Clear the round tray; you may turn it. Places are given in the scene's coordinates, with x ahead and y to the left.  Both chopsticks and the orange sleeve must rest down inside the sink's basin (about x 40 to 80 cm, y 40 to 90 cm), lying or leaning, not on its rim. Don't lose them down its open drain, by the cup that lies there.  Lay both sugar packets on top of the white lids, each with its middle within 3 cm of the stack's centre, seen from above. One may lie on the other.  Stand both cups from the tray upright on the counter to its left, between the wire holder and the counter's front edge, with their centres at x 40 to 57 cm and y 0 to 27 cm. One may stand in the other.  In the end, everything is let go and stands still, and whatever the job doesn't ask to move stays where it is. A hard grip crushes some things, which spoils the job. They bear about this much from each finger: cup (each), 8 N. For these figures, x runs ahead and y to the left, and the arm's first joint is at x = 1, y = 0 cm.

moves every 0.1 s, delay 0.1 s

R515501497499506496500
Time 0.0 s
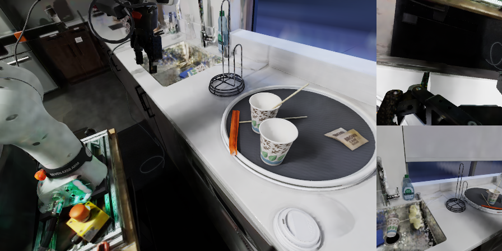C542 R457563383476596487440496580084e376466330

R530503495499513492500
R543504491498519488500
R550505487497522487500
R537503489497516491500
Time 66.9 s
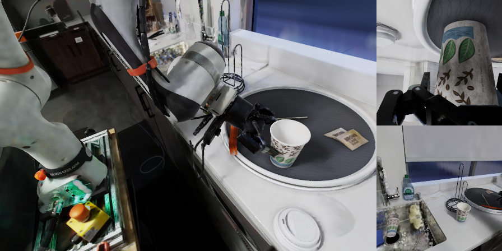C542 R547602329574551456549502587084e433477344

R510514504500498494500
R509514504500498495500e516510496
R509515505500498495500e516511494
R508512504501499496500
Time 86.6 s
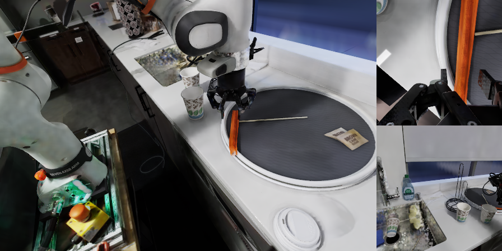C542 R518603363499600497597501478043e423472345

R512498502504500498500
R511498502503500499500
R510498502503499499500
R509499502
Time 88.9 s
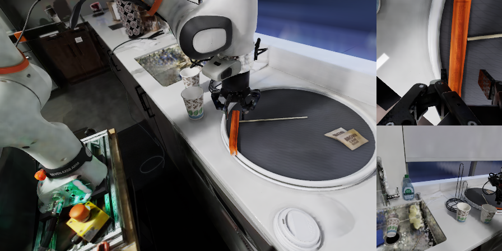C542 R522605364500600500598500479043e425473345

R505523503
R505519503
R506514502
R506512502
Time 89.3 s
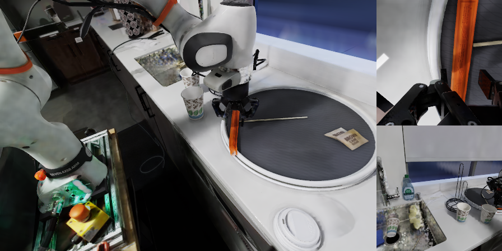C542 R522613365500600500598501479043e430475346

R506511502
R506509502
R506509502
R506510502
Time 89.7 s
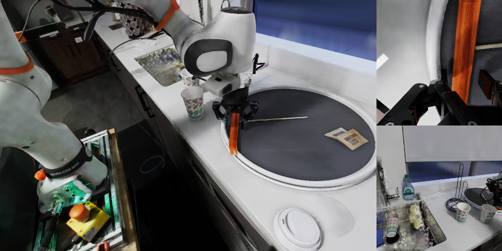C542 R522616365500600500598500479043e432477346

R506509501
R506506501
R505504501
R504503502
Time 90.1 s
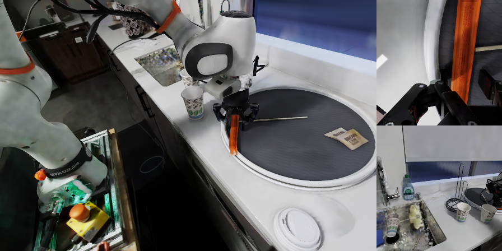C542 R522618365500600501598500479043e434478346

R504503502
R503503502500500500460
R503502501500500500460
R502503500500500500460
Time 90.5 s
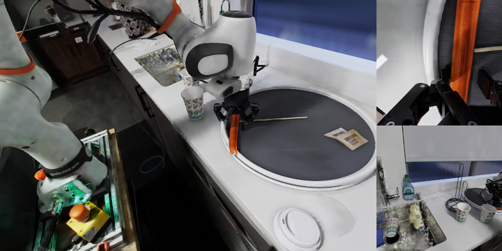C542 R523618365500600501598500479036e434478346

R502503499499500500469
R500503499499500501477
R500503499499500501477
R500503499499500501477
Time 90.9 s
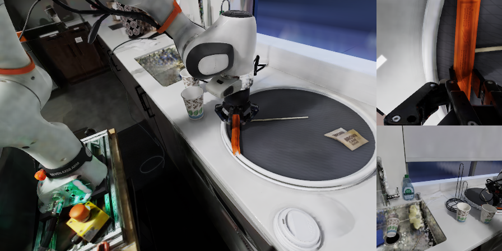C542 R523618365501600501598500479022e434478346

R500503499
R500503499
R500503499
R499503499
R499503499
R499503499
R499503499
R498503499
R498503499
R498503499
R498503499
R498503499
R498487499
R497471500
R492452507
R486434513
R479422518
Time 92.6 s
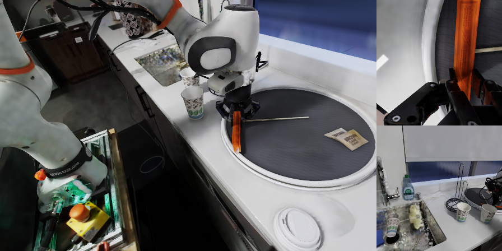C542 R524615366500600501598501479022e433477346

R473417521
R470422523
R468431524
R468445526499493499490
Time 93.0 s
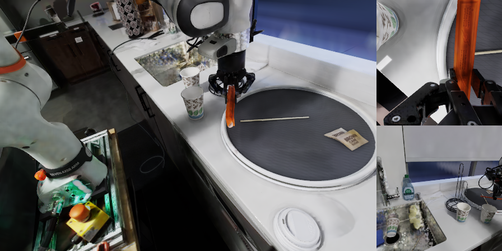C542 R519593375499600501598501479022e420470345

R468457527499486498490
R469471528500480498490
R469480528500475498490
R469486528500473499490
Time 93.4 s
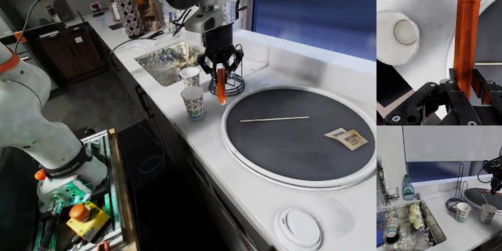C542 R513581385501600501600499491022e411467345

R470489529500472499490
R471490530500472499490
R472489530501472498490
R472489530501472498490
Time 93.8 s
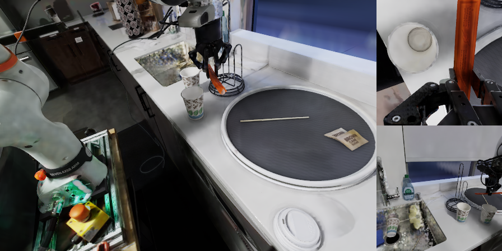C542 R507580395501600501598498518022e408467346

R473489531501472498490
R473489531502472497490
R474489532502472497490
R475490532502472497490
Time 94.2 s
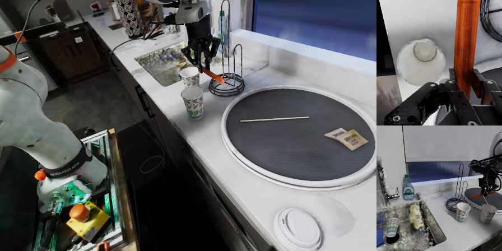C542 R501580406502600502590498544022e406467347

R475490532502472497490
R476490533503472497490
R477490533503472498490
R477490534503472498490
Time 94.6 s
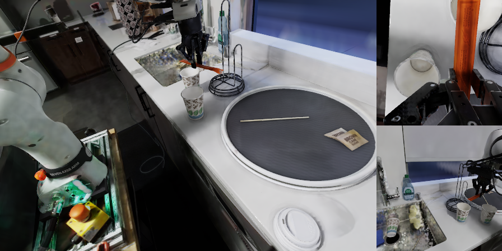C542 R495579416503600503575496566022e405467349

R478490535503472498490
R479491539503472498490
R480492542503472498490
R481495545503472498490
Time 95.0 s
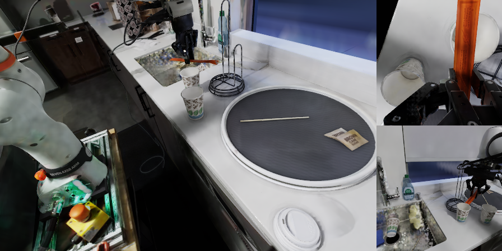C542 R488578426503600504554495584022e404467350

R482498547503473498490
R488498536502480499490
R490499536502482499490
R490500538502483499490
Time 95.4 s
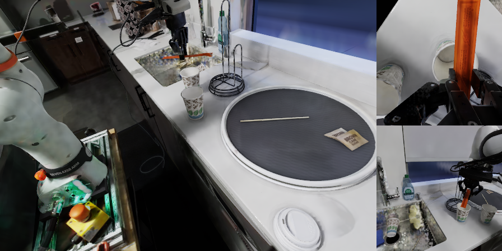C542 R483578438503600507534493594022e406468353

R492499534502486498490
R491501538502490498490
R490502541502493498490
R492501538501496498490
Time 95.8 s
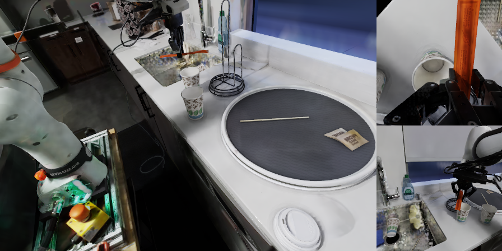C542 R479580449501600509523491597022e409469357

R491502541501498498490
R491503544
R492503544502499498490
R491504546502499498490
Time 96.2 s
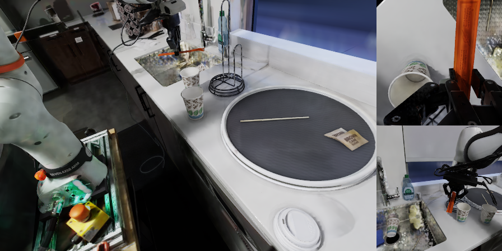C542 R475582460501599510521490597022e413472361

R492505547502500498490
R492506548
R491506550
R491507551502499498490e509518530
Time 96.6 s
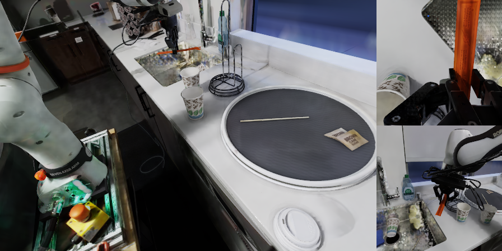C542 R471584473501599512521488597022e418475367

R490507552502499498490e507519532
R495504539501499497490
R495503539501500497490
R496503541501500497490
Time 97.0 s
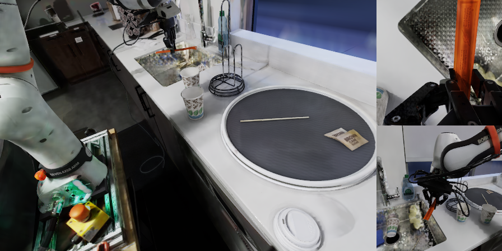C542 R467588486500599513520487597022e421481375

R495504546501500497490
R497503536501500497490
R496507536500500497490
R496511537500500497490
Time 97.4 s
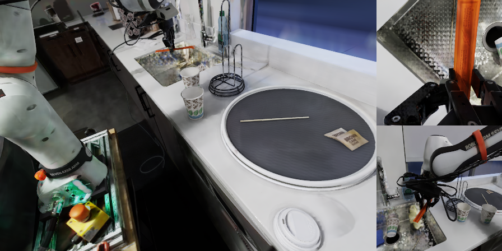C542 R464591497501599516521485597022e423486382

R495511538500500497490
R494517540500499497490
R495522540501499497490
R497521535501499497490
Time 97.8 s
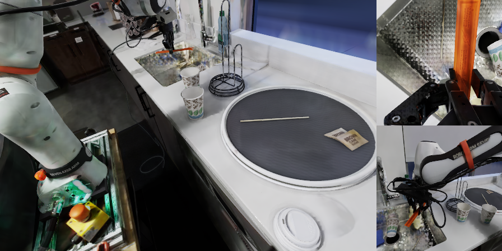C542 R462596506500599517521484596022e425493389

R499526532500500496490
R500529531500500496490
R500526528501500496490
R500530525501499496490
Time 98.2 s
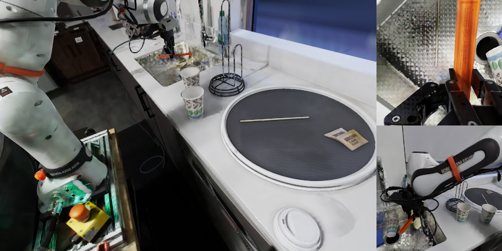C542 R460606513500599516521484596022e426501395

R502534522501499496490
R503534519501499496490
R503537517501499495490
R503538515501499495490
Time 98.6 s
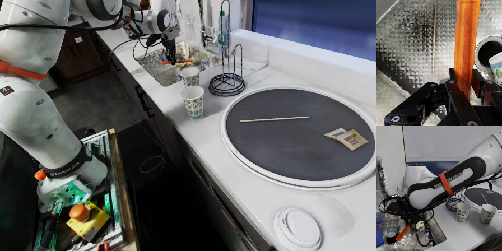C542 R460619517499599516521484596022e428510400

R503540513501499495490
R503527512501499496490
R504527512501499496490
R504528512501499495490
